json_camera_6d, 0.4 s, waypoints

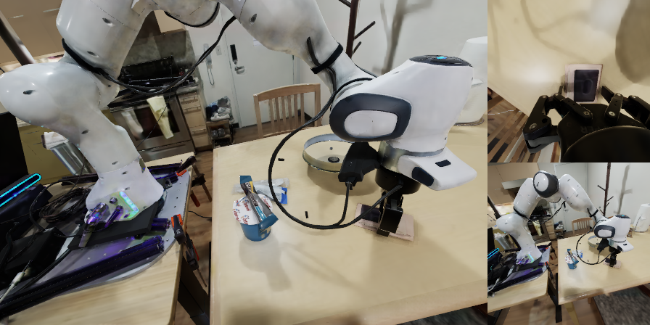R 336 138 447, 17 82 54, 53 -54 65, 89. Camera 417, -17 -83 -54
{"arm": {"position": [0.336, 0.138, 0.447], "rotation": [-0.829, -0.178, 0.530, 0.533, -0.537, 0.654], "gripper": 0.089}}

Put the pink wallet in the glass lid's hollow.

{"arm": {"position": [0.336, 0.138, 0.447], "rotation": [-0.832, -0.176, 0.527, 0.529, -0.536, 0.657], "gripper": 0.053}}
